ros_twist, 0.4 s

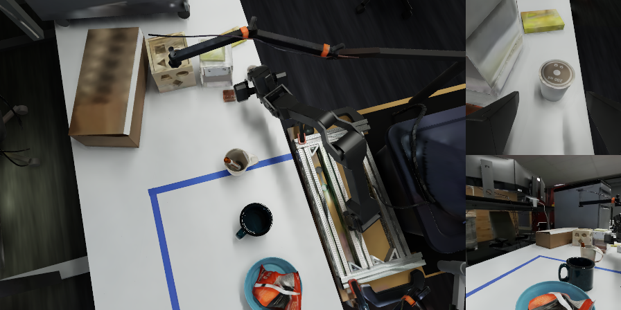R 175 -564 68, 2 -80 -60, -100 -4 2, 65. Camera 403 -43 1078, -7 -25 -96, -96 27 0

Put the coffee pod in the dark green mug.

twist: {linear: {x: -0.007, y: -0.008, z: -0.007}, angular: {x: -0.01, y: -0.01, z: -0.03}}
gripper: {position: 0.066}
